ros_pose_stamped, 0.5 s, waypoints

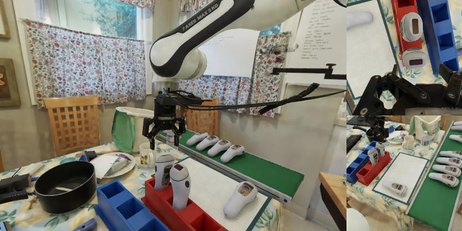R 684 56 213, -11 16 -98, 59 80 7, 84. Camera 456 521 471, 39 -88 -27, -91 -41 4
pose: {position: {x: 0.6844, y: 0.0564, z: 0.2129}, orientation: {x: -0.306, y: -0.947, z: -0.060, w: 0.076}}
gripper: {position: 0.0839}

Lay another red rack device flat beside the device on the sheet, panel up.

pose: {position: {x: 0.6782, y: 0.0636, z: 0.1622}, orientation: {x: -0.297, y: -0.950, z: -0.064, w: 0.076}}
gripper: {position: 0.0835}
